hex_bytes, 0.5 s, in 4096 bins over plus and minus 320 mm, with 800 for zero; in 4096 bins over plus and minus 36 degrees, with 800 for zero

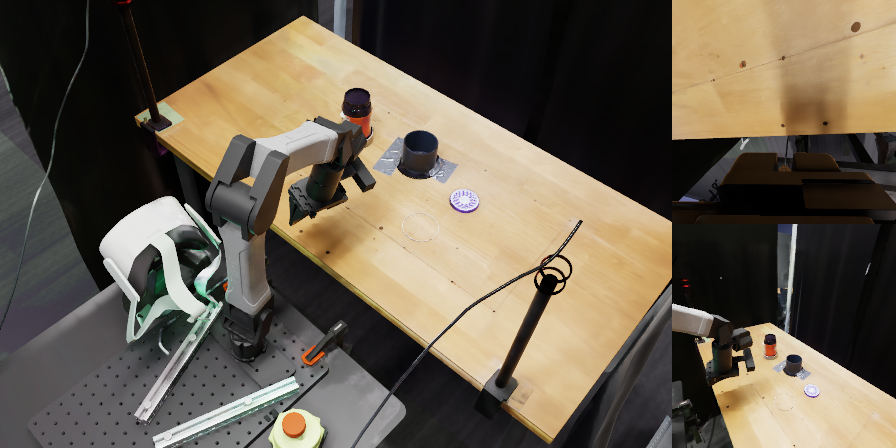R -85 1059 853, -22 97 13, 53 24 -82, 0. Camera 1137, 0 78 62, 100 0 0

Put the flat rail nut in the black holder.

5BB9338B26A764BABFFFF
